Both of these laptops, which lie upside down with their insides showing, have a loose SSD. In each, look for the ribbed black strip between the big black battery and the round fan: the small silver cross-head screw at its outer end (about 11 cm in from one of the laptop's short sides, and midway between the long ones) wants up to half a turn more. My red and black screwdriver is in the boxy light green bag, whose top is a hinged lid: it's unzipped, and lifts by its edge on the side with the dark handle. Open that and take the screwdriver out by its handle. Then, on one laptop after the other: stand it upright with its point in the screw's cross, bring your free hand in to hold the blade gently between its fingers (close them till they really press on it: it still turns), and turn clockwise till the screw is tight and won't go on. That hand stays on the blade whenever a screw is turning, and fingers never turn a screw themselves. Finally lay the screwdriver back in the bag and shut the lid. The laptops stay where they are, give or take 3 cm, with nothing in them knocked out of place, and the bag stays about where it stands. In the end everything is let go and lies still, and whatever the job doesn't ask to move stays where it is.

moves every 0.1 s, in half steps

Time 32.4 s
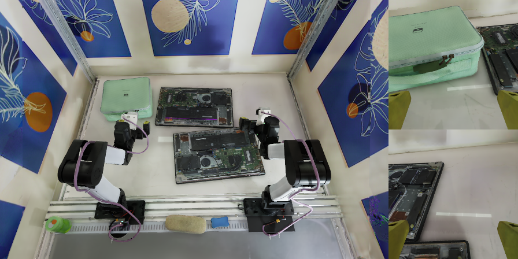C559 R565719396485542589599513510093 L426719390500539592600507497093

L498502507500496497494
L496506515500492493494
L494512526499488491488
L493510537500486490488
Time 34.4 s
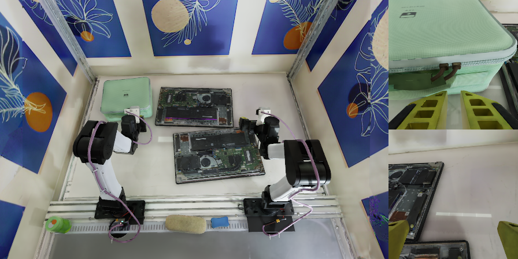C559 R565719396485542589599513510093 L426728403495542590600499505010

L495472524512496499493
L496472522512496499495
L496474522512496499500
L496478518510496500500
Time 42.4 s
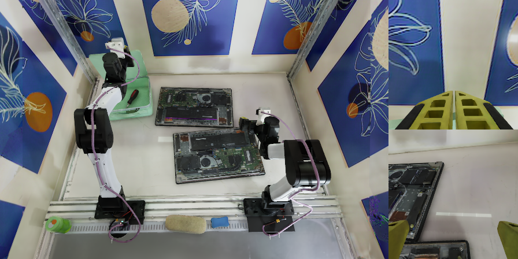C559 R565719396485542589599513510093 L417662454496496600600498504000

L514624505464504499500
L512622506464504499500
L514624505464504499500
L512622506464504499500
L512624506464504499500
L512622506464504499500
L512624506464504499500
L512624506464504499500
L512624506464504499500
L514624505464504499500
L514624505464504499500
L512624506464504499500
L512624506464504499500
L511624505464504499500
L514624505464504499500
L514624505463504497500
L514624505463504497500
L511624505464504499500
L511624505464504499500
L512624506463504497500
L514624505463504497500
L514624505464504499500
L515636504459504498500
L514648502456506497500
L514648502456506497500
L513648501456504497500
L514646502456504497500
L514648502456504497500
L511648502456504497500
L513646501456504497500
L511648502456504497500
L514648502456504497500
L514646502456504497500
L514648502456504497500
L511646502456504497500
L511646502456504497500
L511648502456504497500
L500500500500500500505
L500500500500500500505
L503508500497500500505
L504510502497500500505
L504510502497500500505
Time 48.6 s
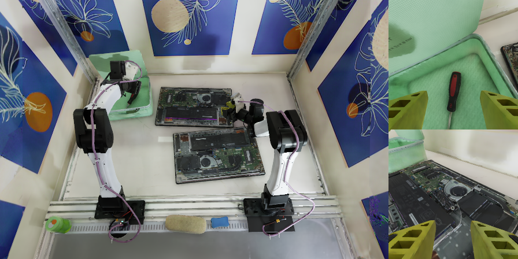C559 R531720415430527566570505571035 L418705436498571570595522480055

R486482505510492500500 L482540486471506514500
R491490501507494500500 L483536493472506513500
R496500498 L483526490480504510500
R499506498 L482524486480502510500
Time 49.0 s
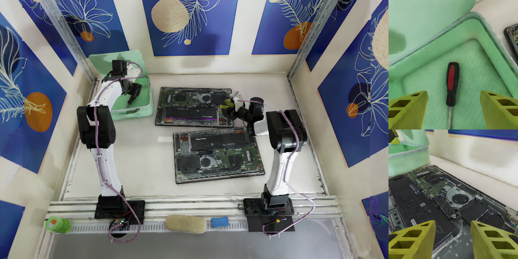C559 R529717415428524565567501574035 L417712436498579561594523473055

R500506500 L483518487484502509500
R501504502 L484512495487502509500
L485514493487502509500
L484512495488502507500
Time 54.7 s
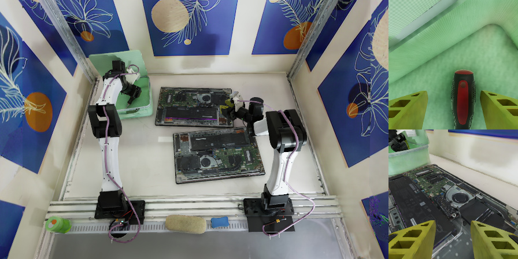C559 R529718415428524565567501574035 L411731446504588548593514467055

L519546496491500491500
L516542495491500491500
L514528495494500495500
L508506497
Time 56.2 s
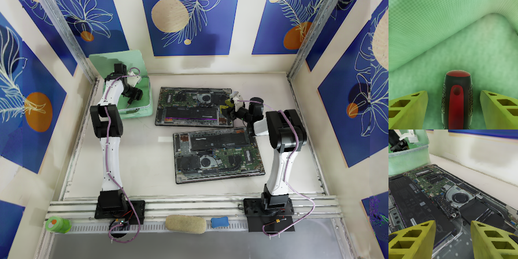C559 R529718415428524565567501574035 L412736445507589544594509467054

L501508504500500500491
L501508504500500500494
L501510504500500500493
L500516503500500500493
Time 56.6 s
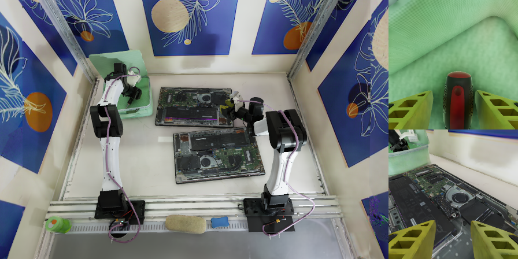C559 R529718415428524565567501574035 L412736445507589545594509467043

L501518502
L501518502
L501518502
L501518502
L501518502
L500518500
L501516502
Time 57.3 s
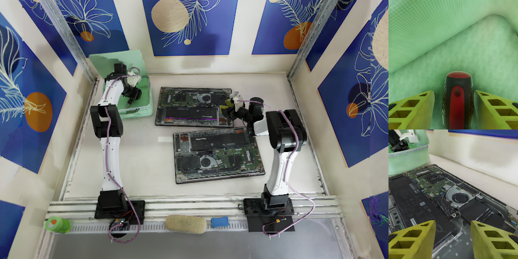C559 R529718415428524565567501574035 L412737445507589545594509467041

L501512502
L501510502
L500510500
L500510497
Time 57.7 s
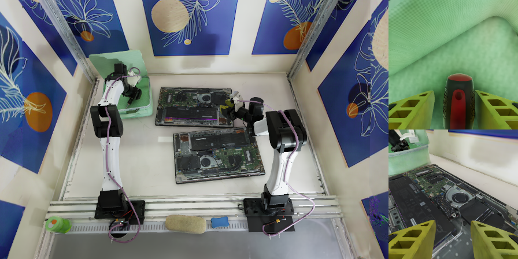C559 R529718415428524565567501574035 L412737446507589545594509467041

L500510497
L499510496
L501510494
L501512494497500500495
L499514496497500500495
L499514496497500500462
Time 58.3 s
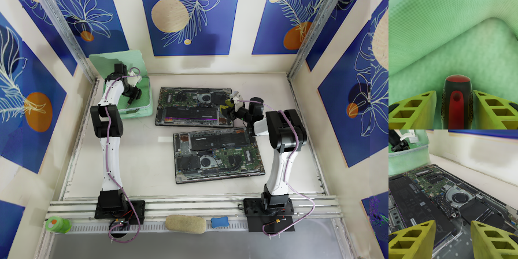C559 R529718415428524565567501574035 L413737446508589546594508467033

L496512495497500502464
L494512495497498502473
L494512495497498502473
L494512495497498502473
L494512495
L494512495
L494512495
L495512496
L495512496
L494512495
L495512496
L494512495
L495498494
L494486492
L495466489500498503490
L495444484
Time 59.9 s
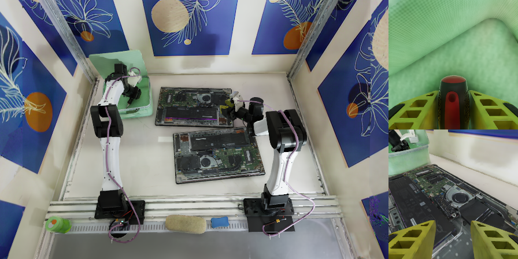C559 R529718415428524565567501574035 L413737446509589546594508467028

L495410476510498503490
L495376469518498504490
L496340468527498503490
L495342496531498505490
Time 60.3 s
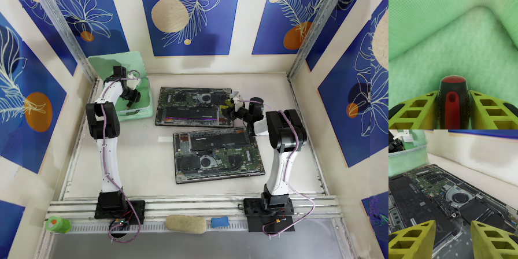C559 R529718415428524565567501574035 L414733439509589544594507466028

L493354517531498505490
L493342515535498504490
L511334502541500505490
L511342502538500505490
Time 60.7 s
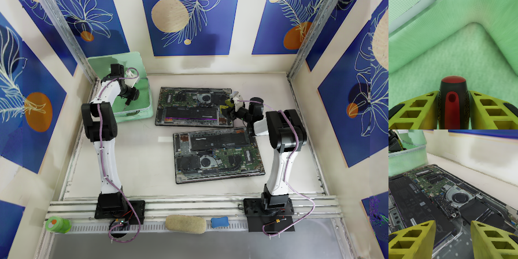C559 R529718415428524565567501574035 L414726437509586550594510466028

L508348514537500503490
L519340516542500504490
L549342506548502502490
L545354504544502503490
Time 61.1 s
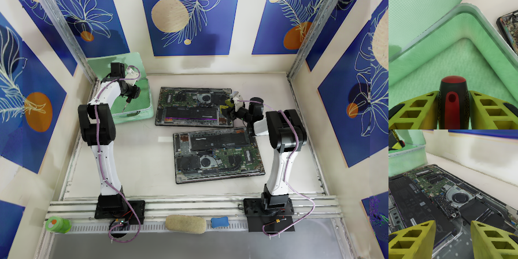C559 R529718415428524565567501574035 L419718435509581557593513466028

L533358518541500502490
L547348520547500500490
L553354511549500499490
L536362509544498500490
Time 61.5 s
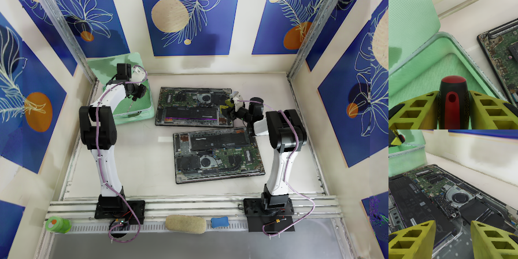C559 R529718415428524565567501574035 L428712435512575565592517464028

L548348515550500498490
L555346514552500497490
L535360511545498497490
L521366515539498496490
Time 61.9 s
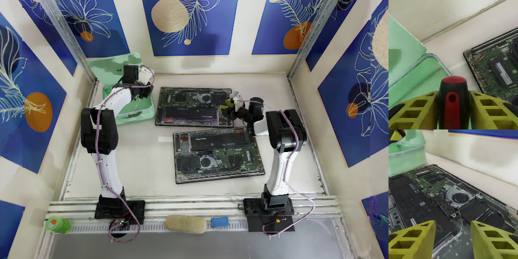C559 R529718415428524565567501574035 L438707435515568572591520463028

L528364512542498494490
L545358507549500492490
L539360506545498494490
L553348508549502492490
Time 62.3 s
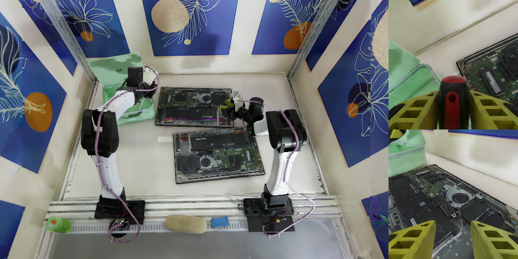C559 R529718415428524565567501574035 L445704434518562577590521462028

L533360511544498493490
L513368511540496493490
L523362508545496490490
L544352505551498488490
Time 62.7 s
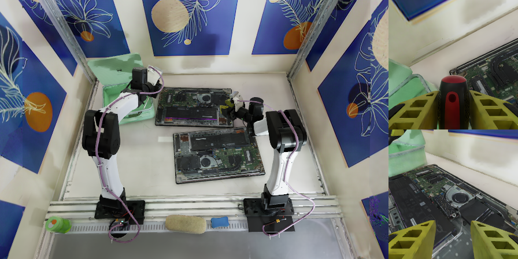C559 R529718415428524565567501574035 L450702434520556580590522462028

L541356505548498487490
L555348504551500485490
L530356508545498487490
L509362509541494488490
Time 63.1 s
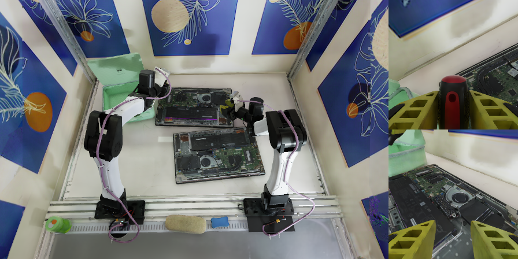C559 R529718415428524565567501574035 L459700433526549584589521460028

L522358506545496484490
L544354503552498480490
L542358499549498482490
L527358503544498485490
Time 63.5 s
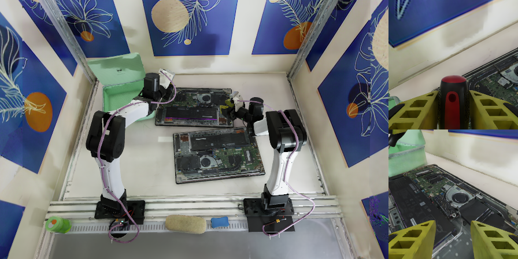C559 R529718415428524565567501574035 L467698432530541586589521459028

L525352507547496483490
L541356505551498478490
L560362501554498473490
L574368496555502470490
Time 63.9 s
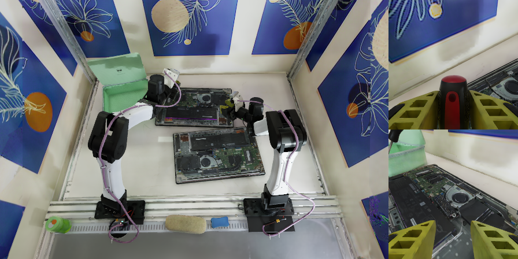C559 R529718415428524565567501574035 L475692431534528589589520459028

L579382497554502468490
L574400500552502467490
L563416501547498466490
L563422499546500464490
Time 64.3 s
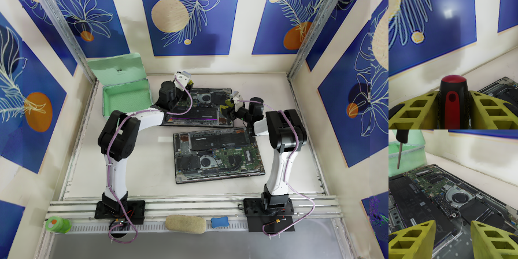C559 R529718415428524565567501574035 L490691430542511590589517457028

L565416497546500461490
L559408496548500460490
L562402497548500458490
L566388499550500454490
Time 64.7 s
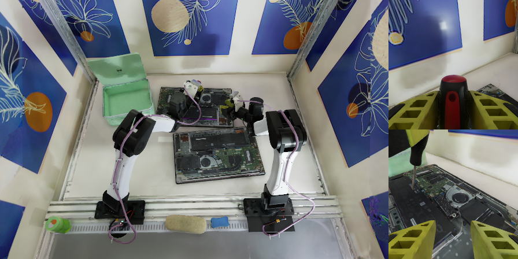C559 R529718415428524565567501574035 L503697427547499588588512454028

L563376501549500452490
L558380498548502450490
L546388496544502451490
L536396499540500453490
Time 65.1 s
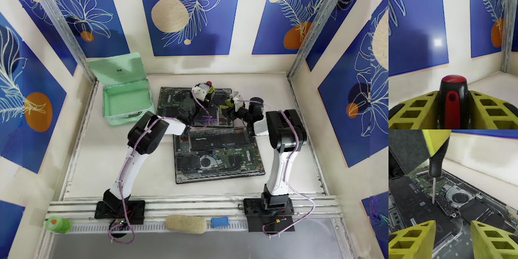C559 R529718415428524565567501574035 L516697427550482585587505450028

L523402498537498459490
L507408500531496468490
L494414499527494473490
L487418502522492476490
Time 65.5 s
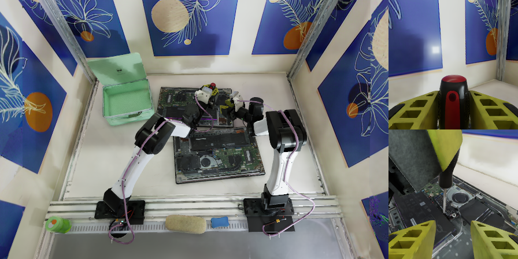C559 R529718415428524565567501574035 L520699426549473583586501449028

L488420504521492478490
L489426505520492480490
L489428505519494481490
L489430505519494481490
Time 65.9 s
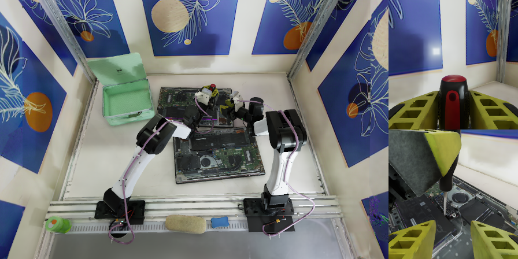C559 R529718415428524565567501574035 L520700425548471583586500449028

L490432507517494483490
L491432509517494483490
L493432507517494485490
L493432507515494487490
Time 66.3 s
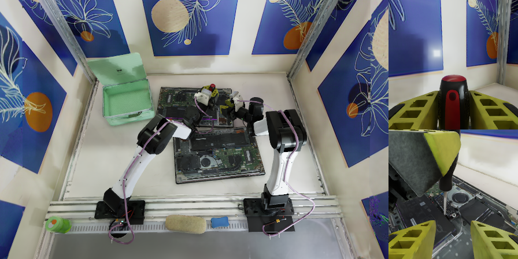C559 R529718415428524565567501574035 L519700425548469582587500450028

L493432507515494487490
L493432507515494487490
L493432507513494488490
L492434506513496488490
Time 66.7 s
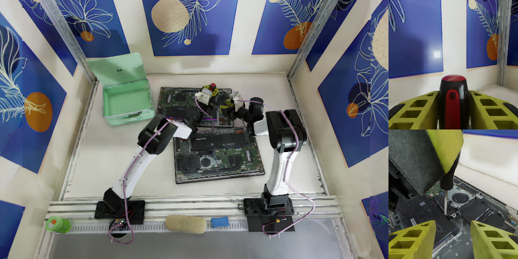C559 R529718415428524565567501574035 L520698426547467582587499450028

L491442504512496489490
L490454503509496491490
L490472500505498496490
L494484499
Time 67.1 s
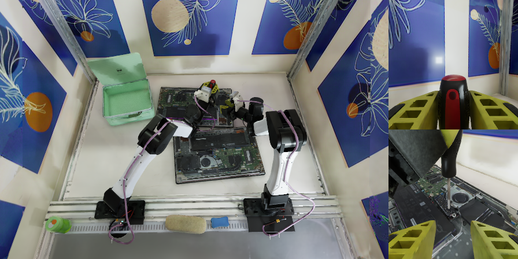C559 R529718415428524565567501574035 L519694426544462582587498452028

L496486498
L500486497
L500486497
L500486497
L500488497
L500488497
L500494497
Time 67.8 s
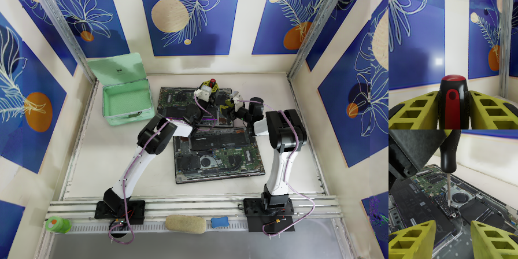C559 R529718415428524565567501574035 L519691426544461581587497452028

hold
L500510500
L500514500
L500512500
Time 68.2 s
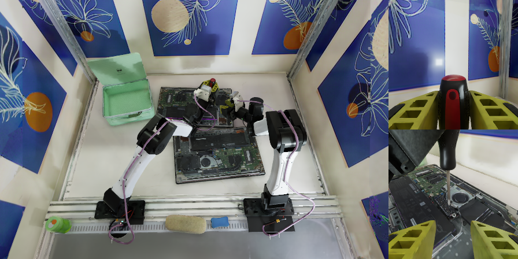C559 R529718415428524565567501574035 L519691426544461581587497452028

L500510500
L501506502
L501506502
L501504502
L501504502
L501504502
L501504502
L501504502
L503504500
R496506508500486503500 L501504502
R492512516501472504500 L501504502
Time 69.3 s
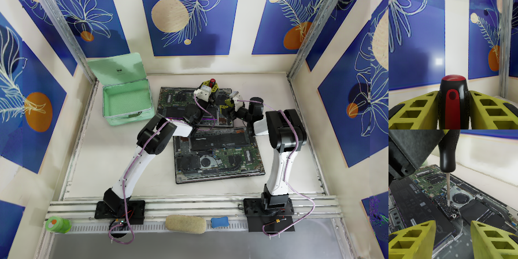C559 R528718416426523564566501575035 L519691426544461581587497452028

R484518522502458506500 L501504502
R486526518501450504500 L501504502
R484530509499444506500
R481530501498442504500
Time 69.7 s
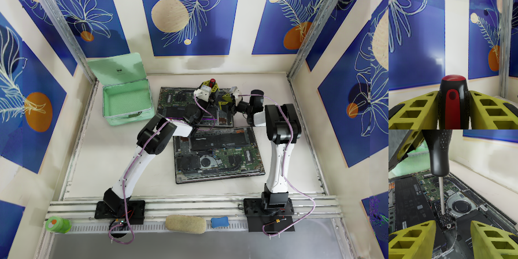C559 R527719423415519548549500587035 L519691426544462581587497452028

R481530494496444505500
R485530489494448505500
R487530485492454506500
R493528480489468505500
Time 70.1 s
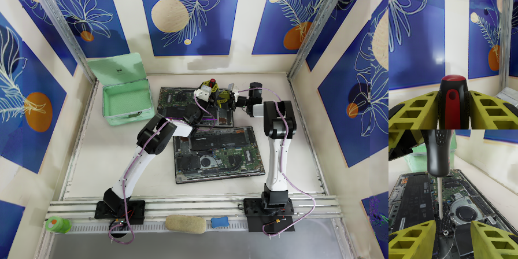C559 R524721426406517530530498595035 L519691426544462581587497452028

R496528478489470505500
R499528481489472505500
R499524491492470506500
R500526490489470505500
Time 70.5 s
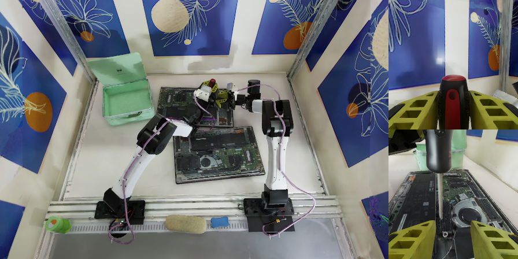C559 R522723428403516519518496598035 L519691426544462581587498452028

R503524483489476505500
R506524474485482506500
R506522468484488505500
R507518475485492506500
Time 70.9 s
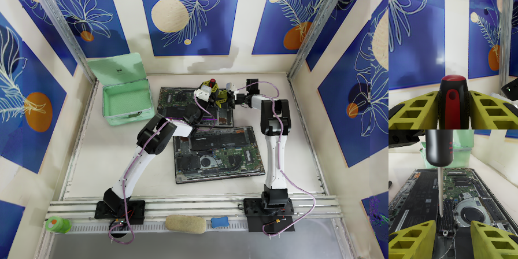C559 R522724427402517512512497599035 L519691426544462581587498452028

R507512480488494507500
R507510483489494505500
R507510485489496505500
R505508489492498503500
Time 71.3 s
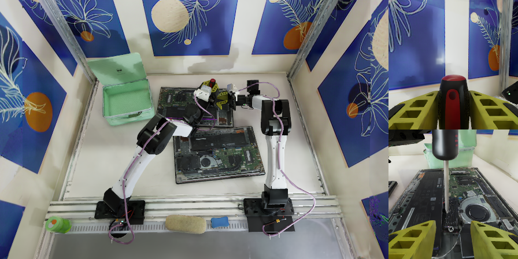C559 R523725425402516510510501599035 L519691426544462581587498452028

R501502494
hold
hold
hold
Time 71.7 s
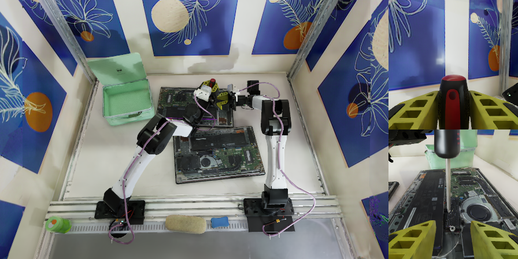C559 R523725425402515509509502600035 L519691426544462581587498452028

hold
hold
hold
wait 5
L504508499500498497490
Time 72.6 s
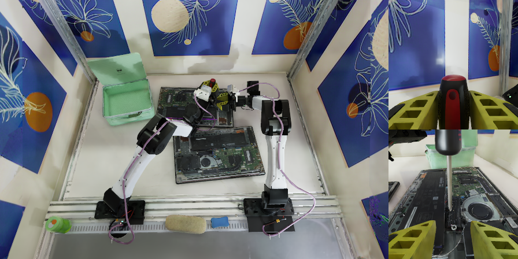C559 R523726424402515509510503600035 L519691426544461581587497452028

L507512500
L508518501500496497490
L507526502500494497490
L508528501500494497490
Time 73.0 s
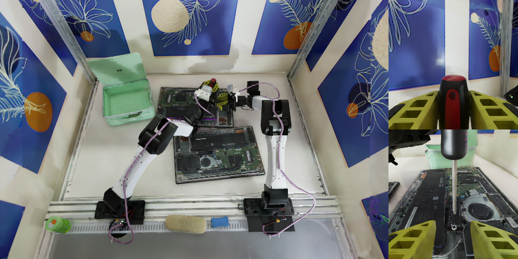C559 R523726424402515509510503599035 L520693427543461581588498452028

L509524499502492496490
L506516495502494496490
L501508494502494496490
L496500495502496496490
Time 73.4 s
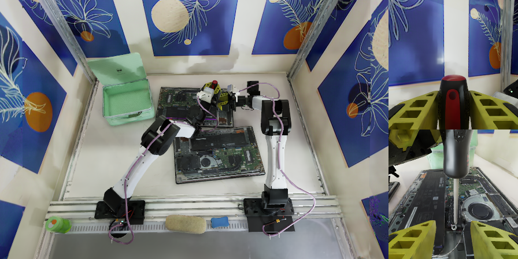C559 R523726424402515509510503599035 L522695427542461582588498453028

L495498496502496496490
L496498495502496496490
L496498495502496496490
L496498495502496496490
